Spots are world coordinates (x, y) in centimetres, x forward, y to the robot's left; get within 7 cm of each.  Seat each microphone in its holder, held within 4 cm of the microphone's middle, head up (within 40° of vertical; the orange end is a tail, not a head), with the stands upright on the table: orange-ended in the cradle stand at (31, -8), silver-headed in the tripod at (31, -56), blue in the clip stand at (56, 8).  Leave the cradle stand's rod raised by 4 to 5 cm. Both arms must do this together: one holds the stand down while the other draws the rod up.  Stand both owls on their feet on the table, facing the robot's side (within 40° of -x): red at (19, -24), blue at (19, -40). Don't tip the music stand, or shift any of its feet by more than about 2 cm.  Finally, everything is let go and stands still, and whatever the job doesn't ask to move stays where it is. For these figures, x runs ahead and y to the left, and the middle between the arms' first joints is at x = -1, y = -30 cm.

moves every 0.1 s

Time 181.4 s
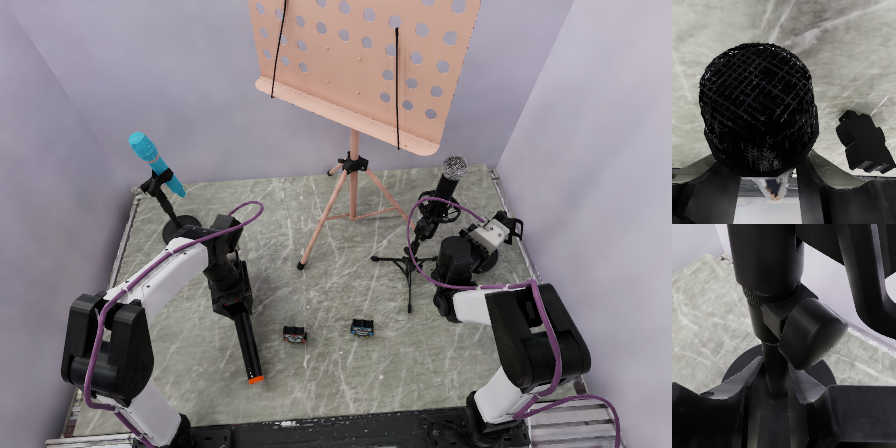C556 R587697374570509571571507430016 L442712335506600501596494528036

R484473474494487499490 L498476487515514499490
R480480474493484498490 L498483492513512499490
R473488473491481498490 L499484495514512499490
R468495474490478497490 L500484497515513499490
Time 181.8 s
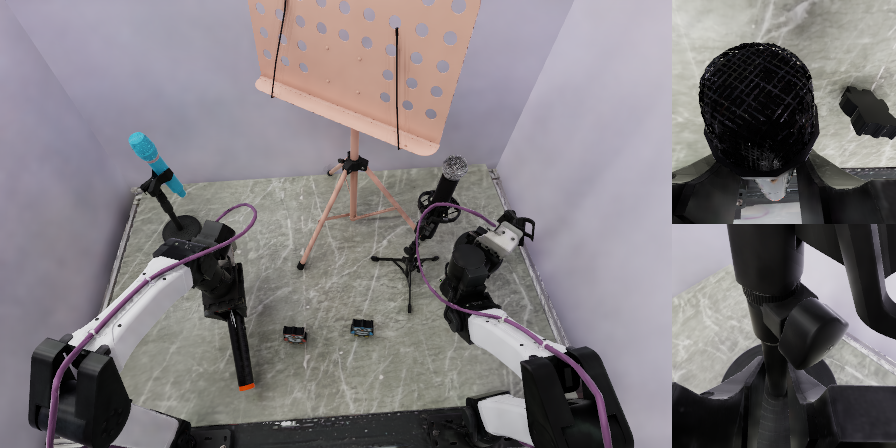C556 R583685366561508579579509439016 L441705332508599515598490517036

R468501476489479497490 L501485498514512499490
R466502476490477497490 L501483499517513499490
R463503476491476497490 L501482500518514499490
R468507481491479497490 L501487500515512500490
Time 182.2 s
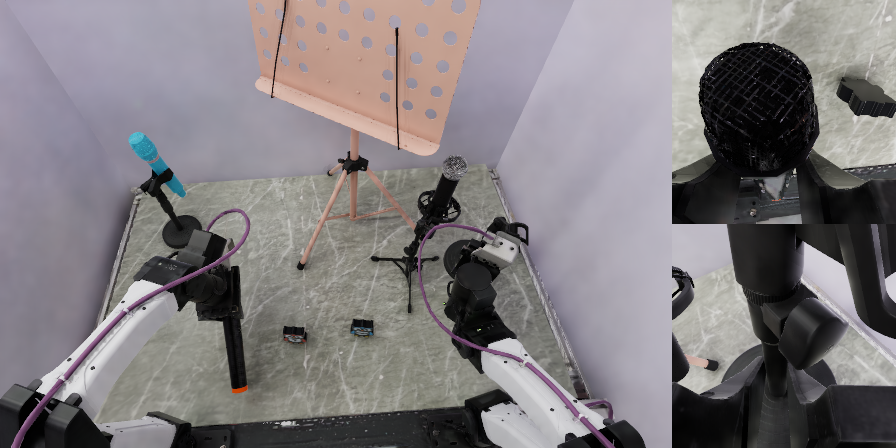C556 R575681357544509589589507455016 L441699329511595530599487506036

R465507481491477497490 L502483501517513500490
R462507481491476497490 L503482502519513500490
R468510485492480496490 L503488502516511500490
R464507483493478497490 L503483502518512499490
